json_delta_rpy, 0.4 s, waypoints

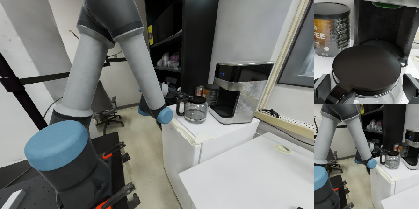R 566 179 187, 92 -12 -37, -11 -99 6, 85. Camera 162 -291 416, 35 84 -42, 91 -41 -7

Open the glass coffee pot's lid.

{"arm": {"position": {"x": 6.6, "y": -9.6, "z": -10.0}, "rotation": {"roll": -0.6, "pitch": 0.4, "yaw": 5.4}}}
